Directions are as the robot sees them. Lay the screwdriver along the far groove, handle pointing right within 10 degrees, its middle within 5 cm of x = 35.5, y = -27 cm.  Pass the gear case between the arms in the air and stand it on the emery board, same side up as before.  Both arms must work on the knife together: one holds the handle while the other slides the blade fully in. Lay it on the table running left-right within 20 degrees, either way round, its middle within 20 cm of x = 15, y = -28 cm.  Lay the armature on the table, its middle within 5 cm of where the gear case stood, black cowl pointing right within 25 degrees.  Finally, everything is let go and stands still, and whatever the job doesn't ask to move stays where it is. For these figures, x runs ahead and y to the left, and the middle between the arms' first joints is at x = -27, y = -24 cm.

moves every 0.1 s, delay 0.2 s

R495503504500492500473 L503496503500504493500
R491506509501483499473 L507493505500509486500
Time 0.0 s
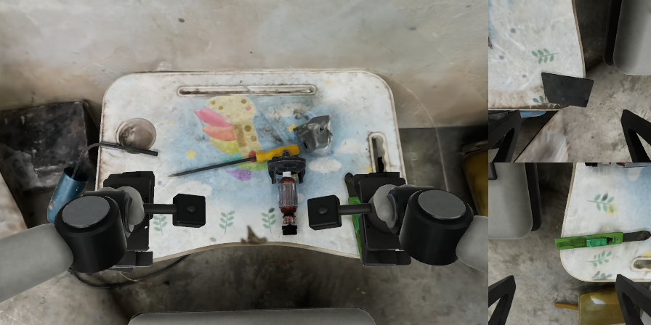C569 R552690292499600496498504600089e608601243 L462689292500600500504500400089e408601238

R488509510501479498483 L504491507501509483500
R488508511501480498500 L502494505499509483500
R488508511501480499500e491497513 L501495505498508485500e500487491
R489508511501480499500e491496513 L501495505498507488500e501490496
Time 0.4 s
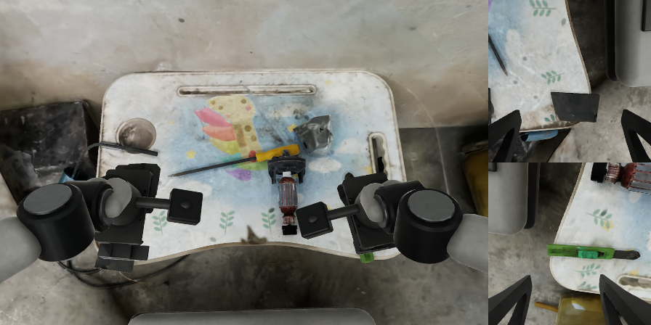C569 R548692294500600497477503597060e607602246 L466685295521598499491501400089e406598233

R488506513502480498500 L502494504500505492500
R487505515503479498500 L504495503500503494500
R488509509501479499500 L501499501500501497500
R489510509501480499500 L498501501
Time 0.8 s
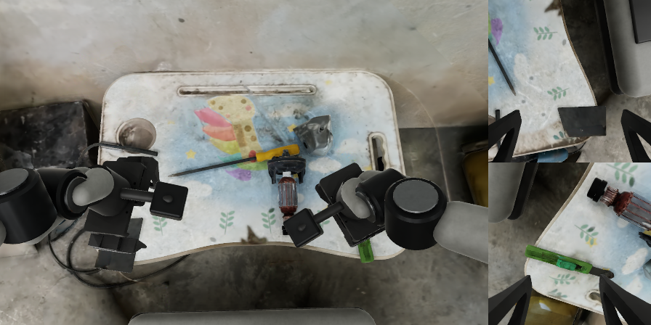C569 R543695299502600499450502587060e604602250 L467683296536593496482502402089e406595231

R489509510501480498500
R488509509501479499500
R488509510501479499500
R489509511501480499500
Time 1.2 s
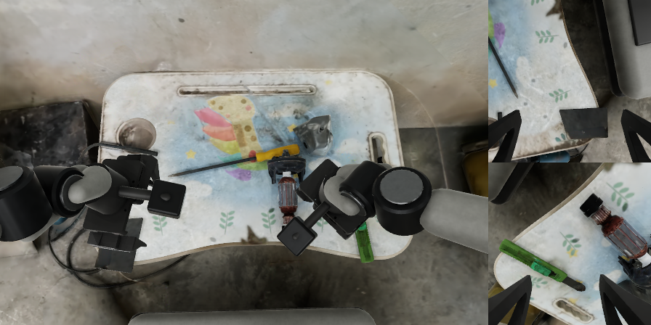C569 R538699302503600501428501569060e601604255 L467683296537593495481503402089e406595231

R487507513502480499500
R487507513502480500500
R486508512502480500500
R486508513502480501500 Le503495501
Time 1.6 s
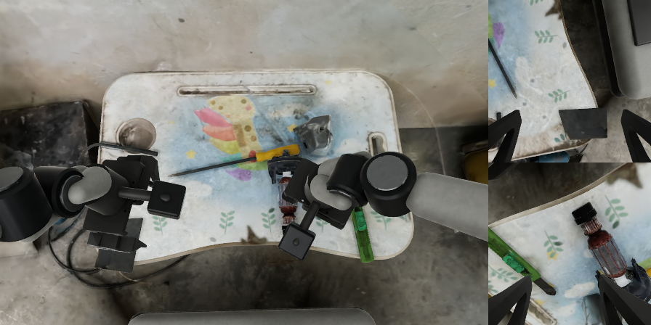C569 R533702306504600503411502545060e597607259 L467683296537593495481502402089e406595231

R485508512502481501500 Le503495502
R488506511502484501500 L501498501
R490505508502487501500 L506498499
R493502506501493501500 L504499498
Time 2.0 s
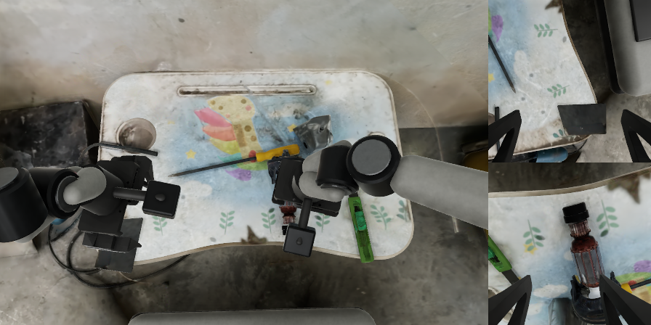C569 R529705309503600506402501520060e593610264 L465684296536593496483502402089e406594231

R494502505501494501500 L502500499
R495502505501493501500
R495502505501493501500
R495502506501494501500 L499502499
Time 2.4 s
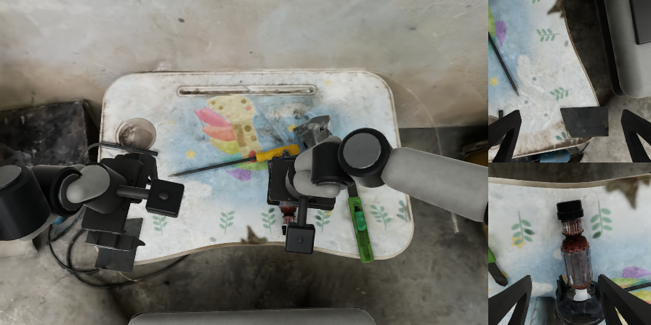C569 R526707311502600507400501509060e591611266 L467683297537593496482503402089e407594231

R494502506501494501500 L499501500
R494502505501494501500 L499501500
R495502504501495501500
R497501503
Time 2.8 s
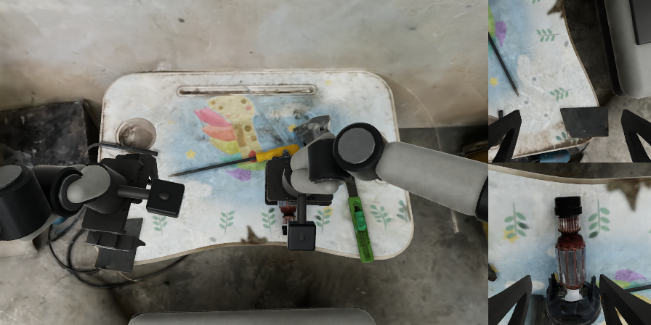C569 R525708312501600508400501500060e589612268 L467683297537593496482503402089e407594231

R499500502
R499499502
R499499502
hold
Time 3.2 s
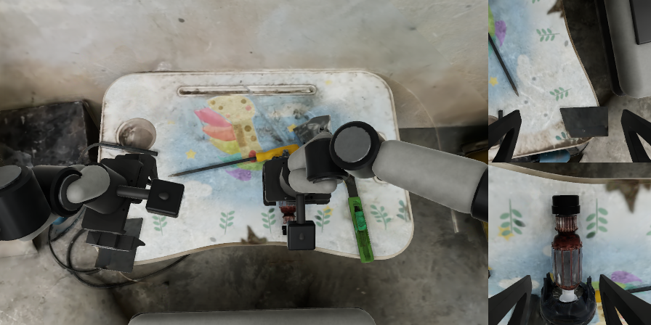C569 R524708313500600508400500497060e588613268 L467683297537593496482503402089e407594231

hold
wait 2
R500510500
R500519500
R500521498
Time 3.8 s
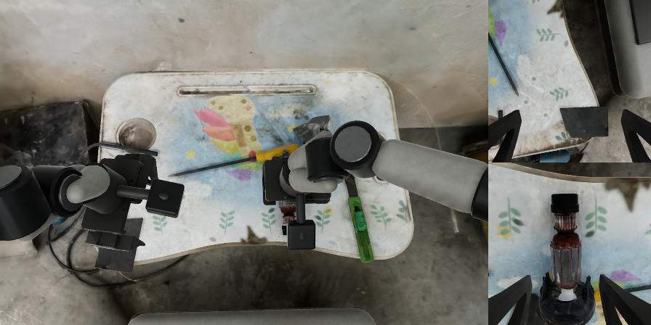C569 R524708313500600509400500497060e588613268 L467683297537593496482503402089e407594231

R499518497
R499514499
R500512499
R499510499
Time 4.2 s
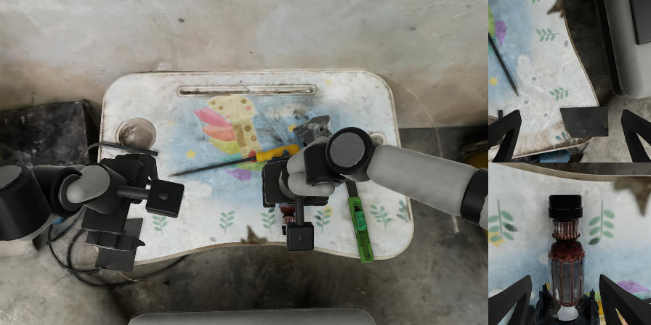C569 R524715314499600509400500496060e587617269 L467683297537593496482503402089e407594231

R500508499
R499507499
R500507499
R500507499
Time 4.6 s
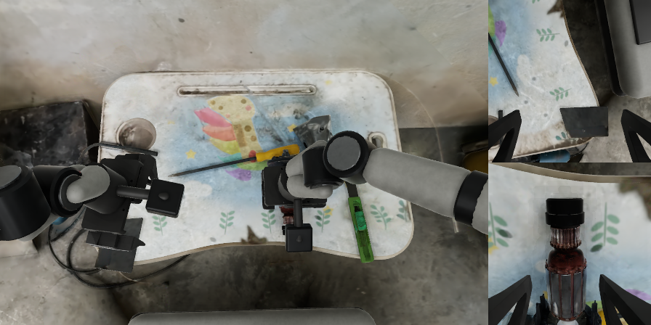C569 R524718314499600509400500496060e586619270 L467683297537593496482503402089e407594231

R500507499
R500506499
R499504499
R499502499
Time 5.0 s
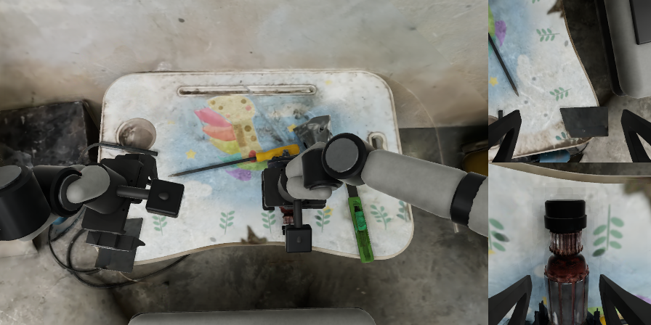C569 R524720314500600509400500496060e586620270 L467683297537593496482503402089e407594231

hold
hold
hold
hold
hold
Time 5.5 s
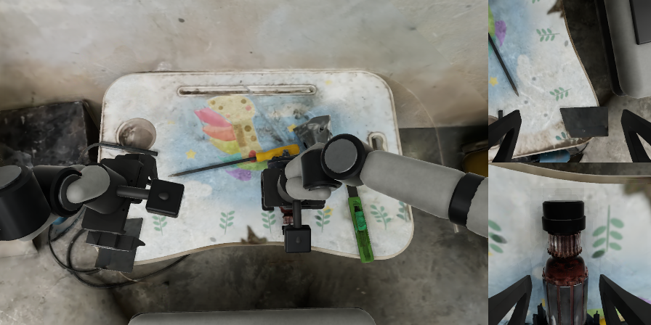C569 R524720314499600509400500496060e585621270 L467683297537593496482503402089e407594231

R500500499499500500460
R500500499499500500460
R501500499500500500460
R501500500500500500465
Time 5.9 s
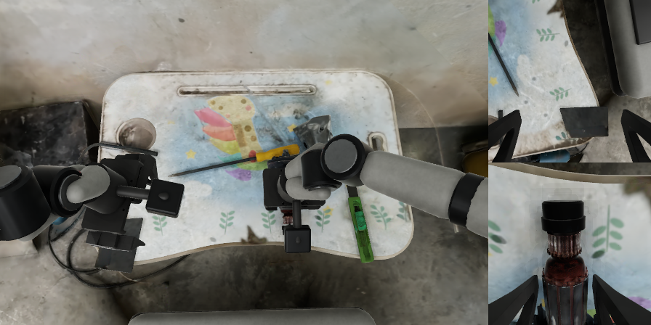C569 R524721314499600509400500497041e585621270 L467683297537593496482503402089e407594231

R500500500500500500465
R500500499500500500465
R500485499500502500490 L500499507499503495500
R499471500500504500490 L501499514497507490500
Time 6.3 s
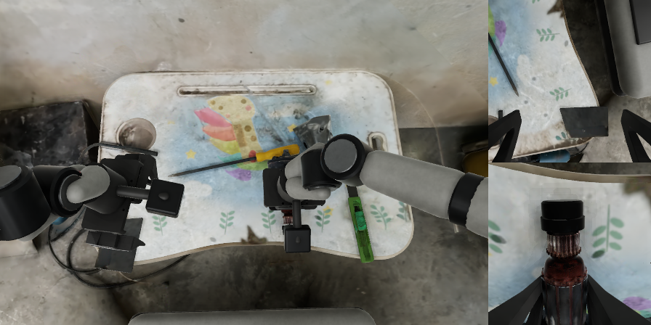C569 R524721314499600509400500497035e585621270 L467683297537593496482503402089e407594231

R497471502500511499490 L499500519496508488500
R495476510503517499490 L502500519497508487500
R494487507502519499490 L504500517496508487500
R492492502501519500490 L503500517495508487500
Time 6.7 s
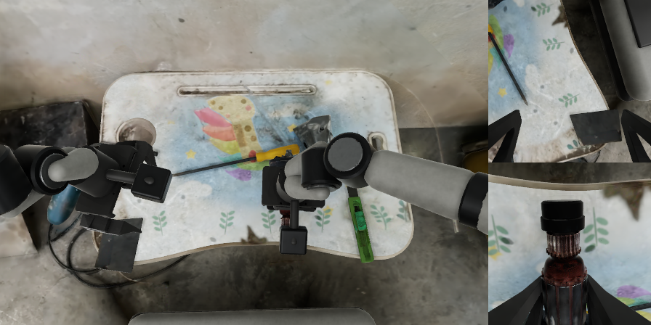C569 R523714312500600507400500507035e587618269 L466683302548587490474503404089e407598235

R492496501500520500490 L503500515496508488500
R491496501500520500490 L503501513496507490500
R492497502501519499490 L504500508497505493500
R489496501501518500490 L504499506498503495500
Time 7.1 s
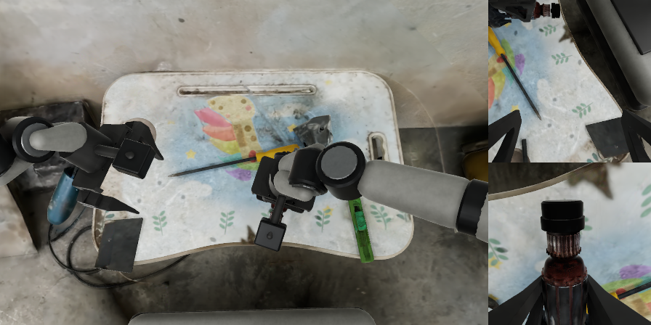C569 R521713313503600507406500535035e588619268 L466683309560577480464504407089e407606241

R487496499500518501490 L502498503499502497500
R488498499500519501490 L500499503
R489498501500519500490 L501498501
R488497501500519500490 L501498501
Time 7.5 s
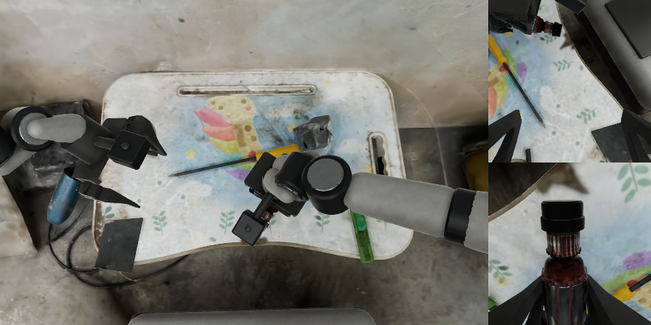C569 R519714313505600506420501560035e587623268 L467683311564573476461504408089e408610245

R488497501501519501490 L501498501
R487497502501519501490 L501498501
R488499502500519501490 L501498500
R489499502500519501490
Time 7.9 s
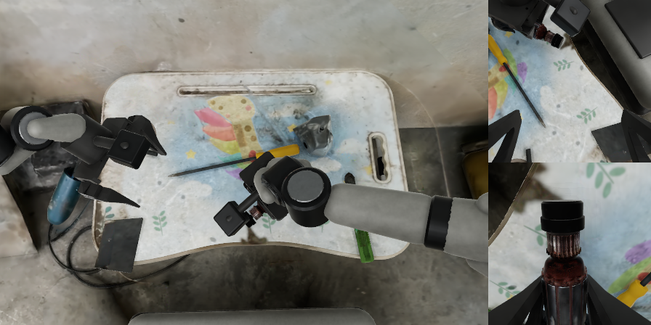C569 R516715312507600504439501580035e584628269 L467683311564573476461504408089e409611245

R491502503501519501490
R492504502500518500490
R493502502500512500490
R493501503500505501490
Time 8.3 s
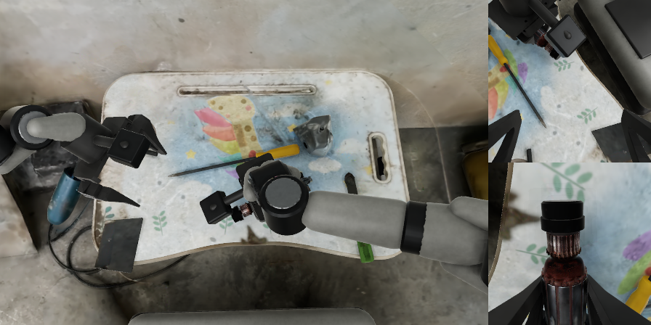C569 R514717312508600502463501593035e579633270 L467683311564573476461504408089e409611245

R495500504
R497501504
R498501504501501501490
R496500505
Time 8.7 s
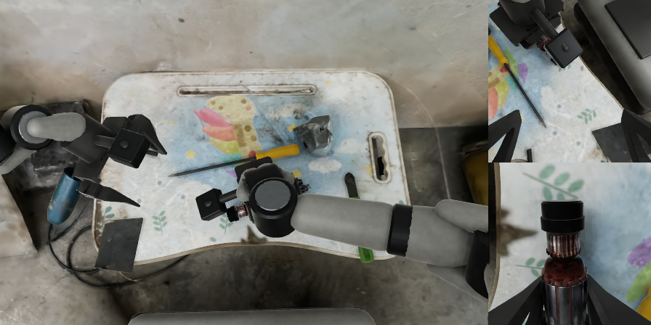C569 R513720311508600500470502595035e577636271 L467683311564573476461504408089e409611245

R496501505502501501490
R496501504
R497499504
R498500502
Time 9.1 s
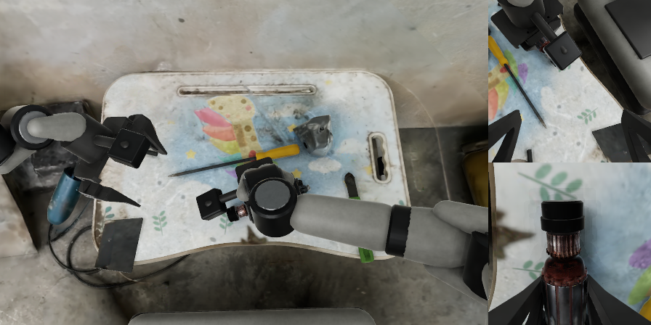C569 R512720311508600501471502596035e576637271 L467683311564573476461504408089e409611245

R498499502
R498499502
R499500502
R499499502
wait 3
R500500501500501500527
R500500500500501500527
R500500500500500500525
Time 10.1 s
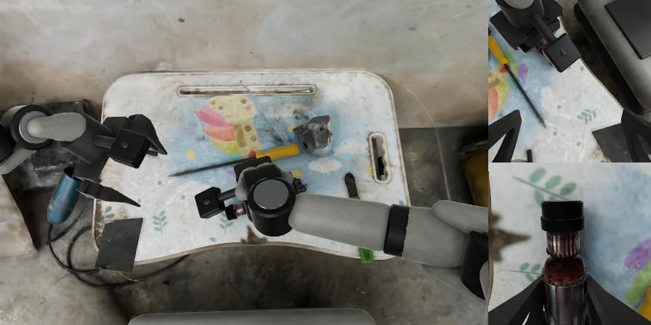C569 R512720312507600501471501596036e576638271 L467683311564573476461504408089e409611245

R501501498499500499507
R501501498
R501501498
hold
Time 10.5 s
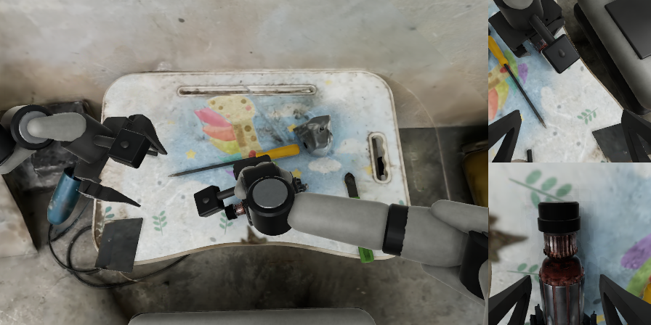C569 R511720312507600502472500596060e576637271 L467683311564573476461504408089e409611245

R500486498
R499472499
R501461512500500501500
R506461524500501502500
R511476533500502503500
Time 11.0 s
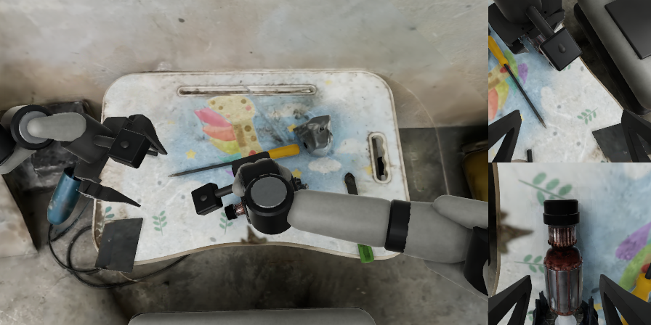C569 R511714313507600502472500596060e576634272 L467683311564573476461504408089e409611245

R511489535499502503500
R511499530498502502500
R507502515497502501500
R500506510
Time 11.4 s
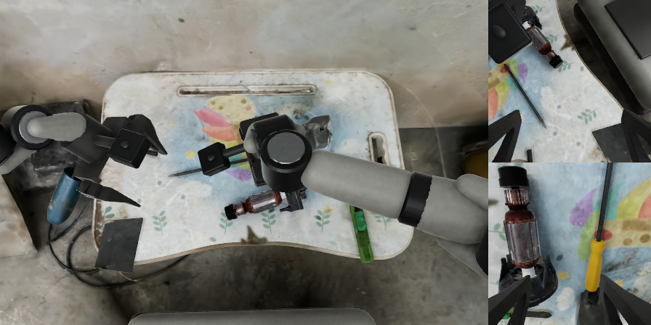C569 R514705326504600503474498597060e578629273 L467683311564573476461504408089e409611245

R499510510498500502500
R502511511
R502509509
R500506508500500502500
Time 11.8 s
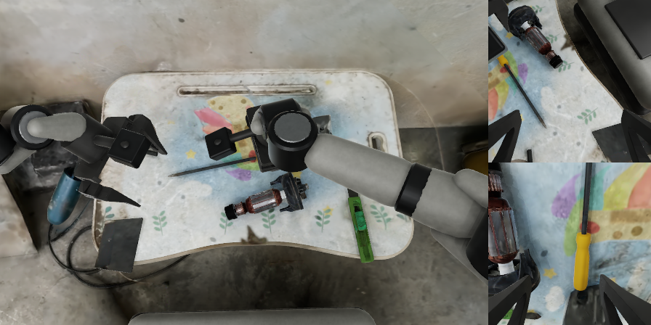C569 R516708332503600500475500597060e576631274 L467683311564573476461504408089e409611245

R499504508
R500503507
R499503506
R498503506501501501500
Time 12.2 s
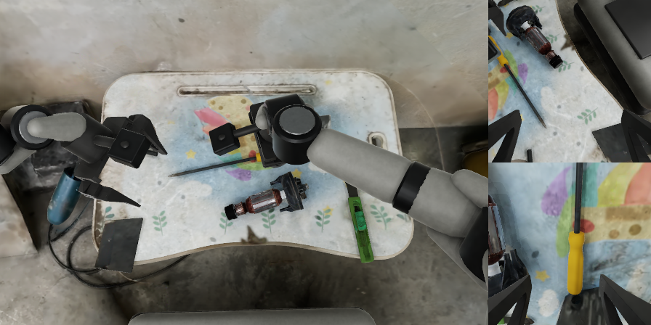C569 R517710334502600499476501597060e575632274 L467683311564573476461504408089e409611245

R499503506
R499503506
R500502505
R499500503
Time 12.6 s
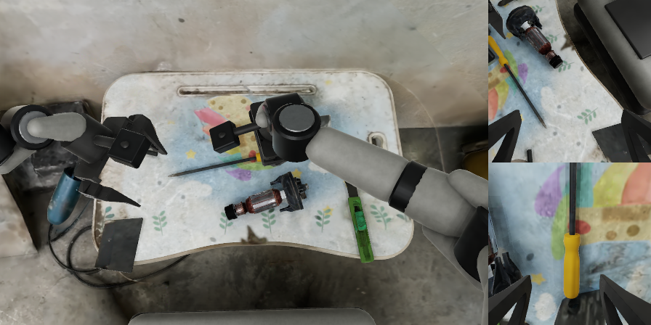C569 R517712335501600499477501597060e574633274 L467683311564573476461504408089e409611245

R498499502
R498499502
R499499502
R499499502
R499499502
hold
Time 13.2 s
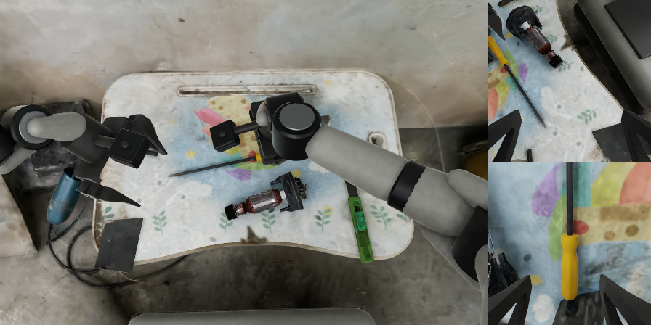C569 R517712336501600499477501597060e573634275 L467683311564573476461504408089e409611245

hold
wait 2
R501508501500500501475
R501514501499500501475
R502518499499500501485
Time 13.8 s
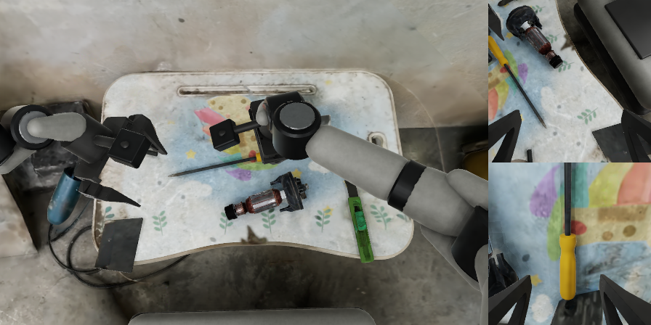C569 R516712337500600499477500597056e573634275 L467683311564573476461504408089e409611245

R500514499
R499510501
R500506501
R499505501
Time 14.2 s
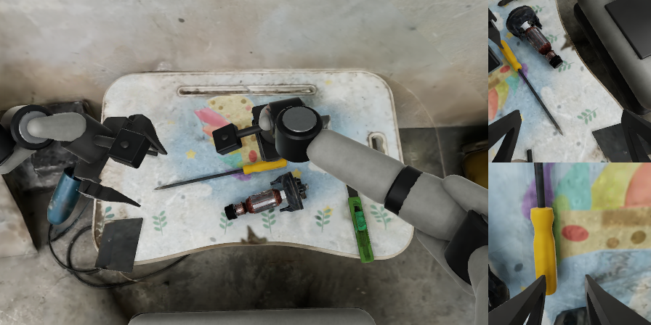C569 R517718337499600499477501597034e572637274 L467683311564573476461504408089e409611245

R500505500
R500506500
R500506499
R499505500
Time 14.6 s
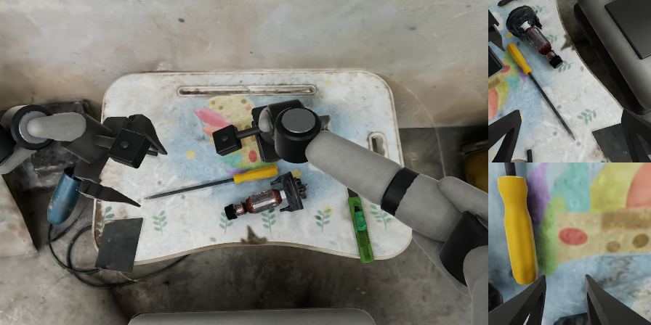C569 R517720337499600499477501597034e571638274 L467683311564573476461504408089e409611245

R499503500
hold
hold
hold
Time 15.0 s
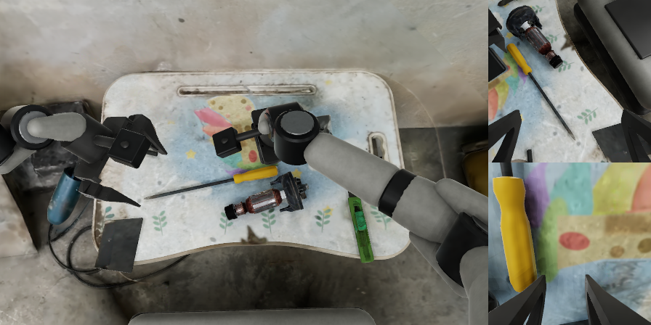C569 R517722337499600499477501597034e571639274 L467683311564573476461504408089e409611245

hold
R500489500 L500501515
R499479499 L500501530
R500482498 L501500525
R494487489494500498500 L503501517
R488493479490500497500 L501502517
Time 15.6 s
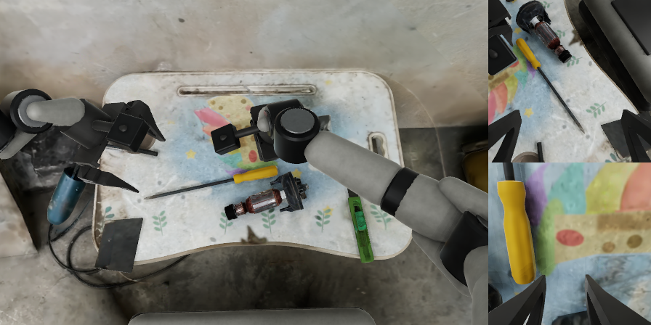C569 R516718338498600501477498597034e571638274 L466682318564573476461505408089e411614249

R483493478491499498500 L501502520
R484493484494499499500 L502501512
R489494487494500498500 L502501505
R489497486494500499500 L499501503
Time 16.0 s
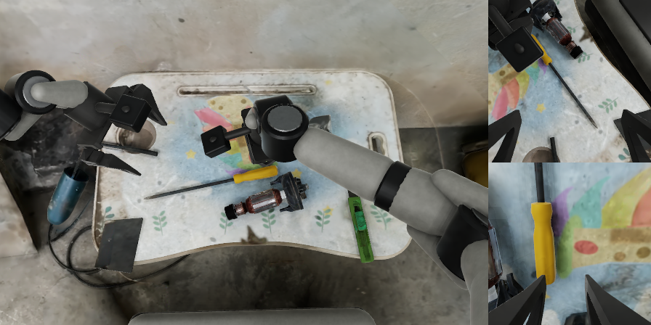C569 R512715333501600493477507597034e569635276 L466682324564573476461504408089e413617253

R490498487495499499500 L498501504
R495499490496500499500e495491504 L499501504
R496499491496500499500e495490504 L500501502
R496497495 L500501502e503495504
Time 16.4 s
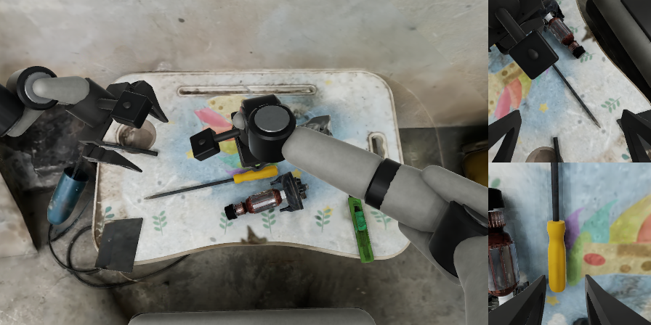C569 R508713329502599487476513596034e567634277 L467682325564572476461504408089e414618254

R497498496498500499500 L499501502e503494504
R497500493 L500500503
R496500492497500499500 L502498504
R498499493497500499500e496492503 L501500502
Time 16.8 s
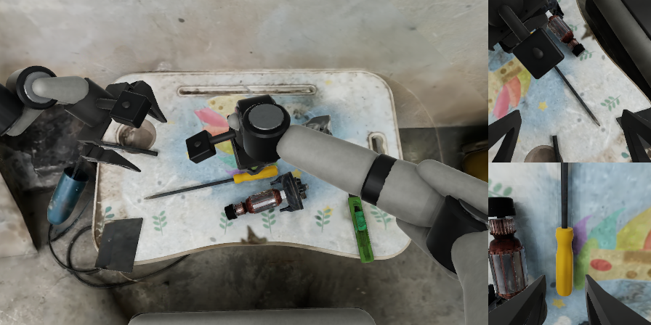C569 R507713328502599485476515596034e566632278 L466683325564573475461504408089e415617255

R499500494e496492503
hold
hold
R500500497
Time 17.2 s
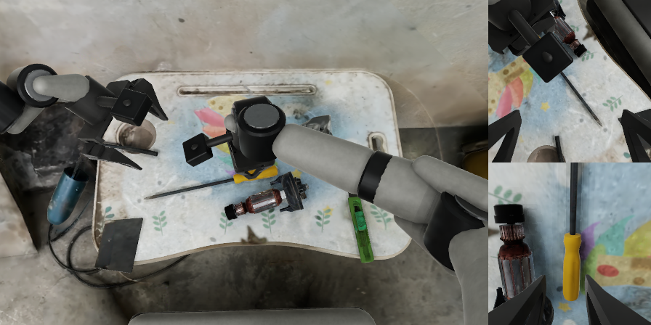C569 R506713326503598482477518596034e564631278 L466682326564573476461504408089e415617255

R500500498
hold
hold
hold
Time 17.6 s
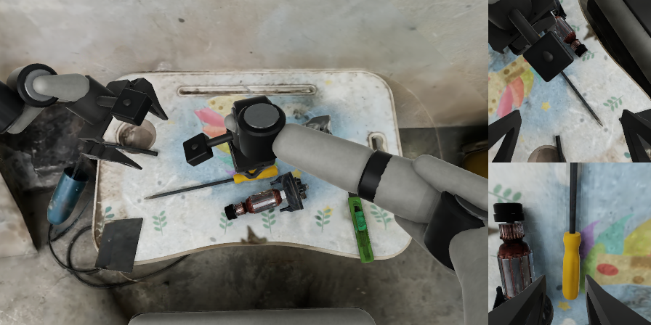C569 R506712326503598482476518596034e564630278 L466683326564573476461504408089e415617255

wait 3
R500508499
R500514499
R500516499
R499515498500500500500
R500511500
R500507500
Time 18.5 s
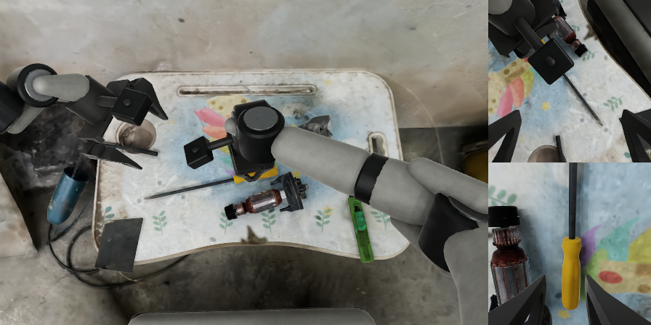C569 R506716325503598481477519595034e563632278 L466683326564573476461504408089e415617255

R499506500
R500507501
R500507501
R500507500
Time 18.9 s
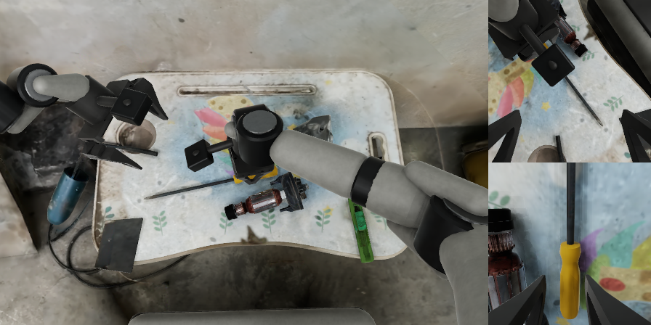C569 R506719325503598481477519596034e562633278 L466683326564573476461504408089e415617255

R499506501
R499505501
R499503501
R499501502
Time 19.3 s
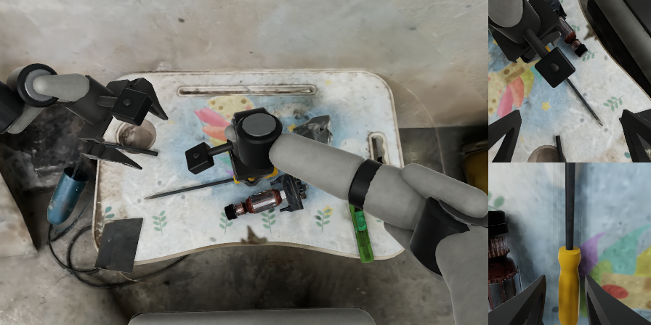C569 R506721325504598481477519595034e562634278 L466683326564573476461504408089e415617255

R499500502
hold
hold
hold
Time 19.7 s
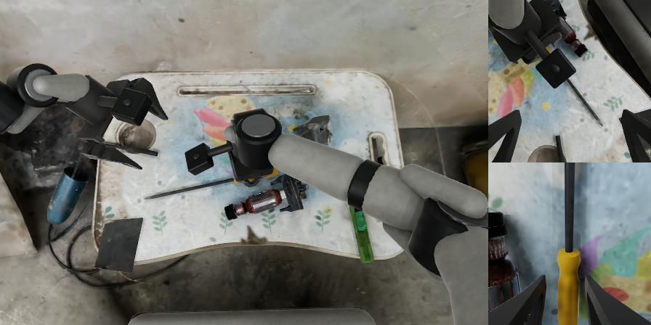C569 R506722325504598481477519595034e562635278 L466683326564573476461504408089e415617255

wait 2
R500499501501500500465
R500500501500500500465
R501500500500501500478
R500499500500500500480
